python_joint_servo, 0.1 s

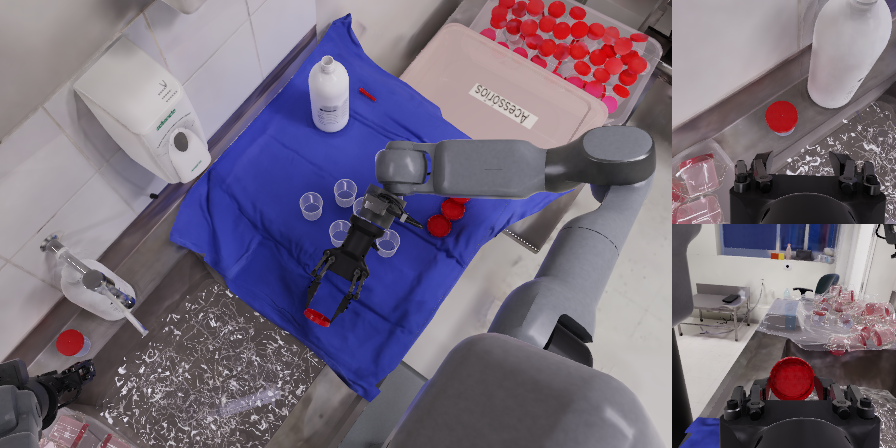R joints -48 8 -8 107 53 16 -65, 303 -131 441, -10 93 -36, 99 13 6, 52. L joints -64 -65 133 -83 -121 24 15, 609 217 410, 33 -23 -91, -57 -82 0, 66. Camera 148 26 1498, 21 -28 -94, -80 -60 0
right.servo_j([-0.832, 0.139, -0.142, 1.860, 0.917, 0.276, -1.142])
right.gripper.move(0.052)
left.servo_j([-1.122, -1.138, 2.323, -1.447, -2.106, 0.427, 0.258])
left.gripper.move(0.066)

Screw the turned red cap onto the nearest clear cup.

right.servo_j([-0.874, 0.329, -0.159, 1.803, 1.088, 0.358, -1.111])
right.gripper.move(0.011)
